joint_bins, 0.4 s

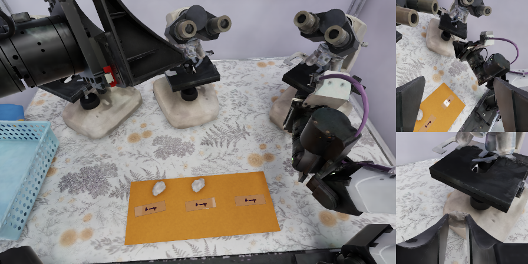R joints 28 72 14 56 47 1, 330 -265 172, 95 -31 0, -31 -95 0, 22. L joints -42 57 66 -15 13 -30, 217 42 398, 59 -80 -10, -67 -56 49, 87. Camera -47 -2 571, 61 -2 -79, -5 -100 -1

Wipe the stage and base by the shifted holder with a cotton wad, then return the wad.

129 175 135 155 157 139 0 128 128 128 128 128 128 255
